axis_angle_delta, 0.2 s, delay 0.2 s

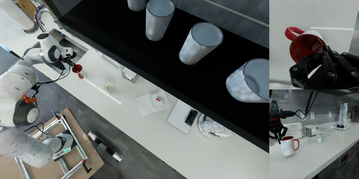R 470 457 124, -2 -9 -100, -33 94 -8, 6. Camera 593 -266 982, 19 23 -95, 78 -63 0

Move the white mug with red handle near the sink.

position: -5.0 3.2 1.1; rotation: 0.29 -0.74 -0.61 3.2; gripper: 0.0
